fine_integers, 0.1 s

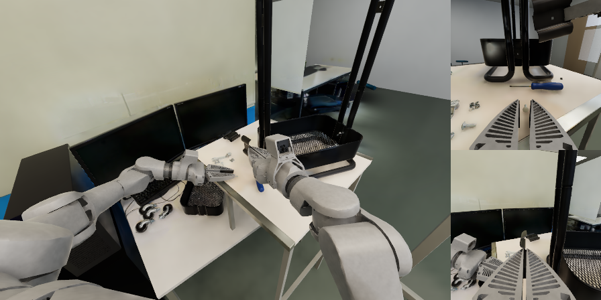R 540 80 188, 85 47 -25, 48 -88 1, 2. L 595 174 23, 33 -90 -29, -94 -34 0, 21. Base. Head 13 36. Camera 46 35 547, 79 22 -58, 20 -98 -9
53984,7988,18827,-22028,-5715,-16999,165,59542,17449,2323,17145,-11958,12682,2057,0,0,0,2235,6332

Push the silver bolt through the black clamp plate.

53997,7989,18841,-22024,-5717,-17024,0,59628,17510,2129,17173,-11918,12704,2009,-12,15,-3,2239,6336
